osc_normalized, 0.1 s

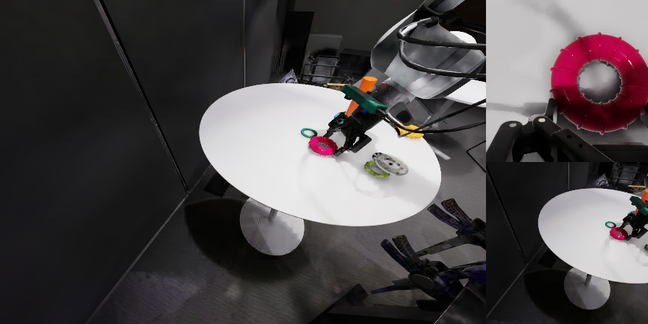R 593 39 7, 17 47 -86, 94 -34 0, 85. Camera 348 501 364, 62 -30 -73, -43 -90 1

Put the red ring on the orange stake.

[-0.004, 0.002, 0.056, 0.000, 0.005, 0.007, -0.32]
